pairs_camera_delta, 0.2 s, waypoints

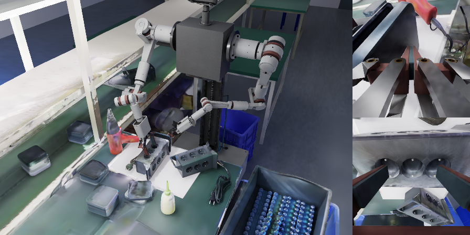R -137 173 1635, 26 84 48, 41 -55 73, 76. L -71 126 1772, -80 58 17, -3 -32 95, 0. Camera 1166, 0 -83 -56

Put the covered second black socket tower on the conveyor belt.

R: position x=+1 y=+3 z=+3 rotation rx=+0.2 ry=-0.3 rz=-0.1 grip=+2 | L: position x=+0 y=+0 z=+0
